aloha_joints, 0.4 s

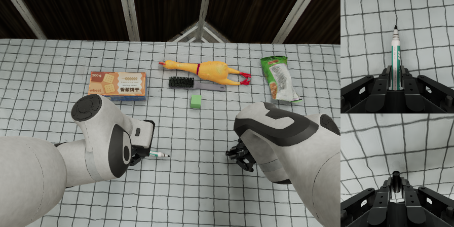R joints 7 13 -11 -145 51 149 1, 438 -246 50, 4 37 -93, -99 12 0, 15. L joints -9 15 -14 -143 -34 159 61, 430 48 53, -3 -27 -96, -99 11 0, 15. Camera 241 -39 850, 37 1 -93, 5 -100 1
[-0.160, 0.264, -0.236, -2.501, -0.598, 2.773, 1.063, 0.17, 0.125, 0.227, -0.193, -2.533, 0.897, 2.596, 0.026, 0.17]

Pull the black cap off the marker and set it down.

[-0.142, 0.317, -0.256, -2.494, -0.638, 2.820, 1.115, 0.00, 0.113, 0.279, -0.181, -2.510, 0.952, 2.606, -0.033, 0.00]
